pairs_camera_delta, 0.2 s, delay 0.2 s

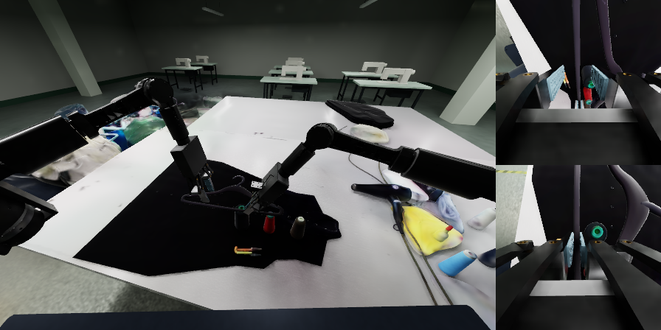R 2 159 607, -49 65 57, 17 -58 80, 9. L -143 102 598, 20 81 55, 21 -58 78, 43. Base. Camera 667, 0 -81 -59

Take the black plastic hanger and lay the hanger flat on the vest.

R: position x=-4 y=+1 z=-2 rotation rx=-0.1 ry=-0.4 rz=-0.3 grip=-9 | L: position x=+3 y=+6 z=+4 rotation rx=-0.3 ry=-0.3 rz=-0.2 grip=-1 | base forward=+0 left=+0 turn_left=+0.0
